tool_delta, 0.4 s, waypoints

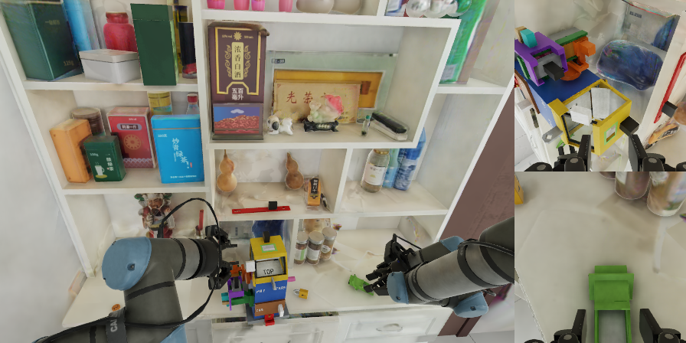R 408 785 627, -54 79 28, 45 0 89, 49. L -43 518 489, 46 61 65, -14 -67 73, 36. Camera 817, 2 50 87, 100 -3 0

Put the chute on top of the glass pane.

R500500516500500500501 L500500500500500500501
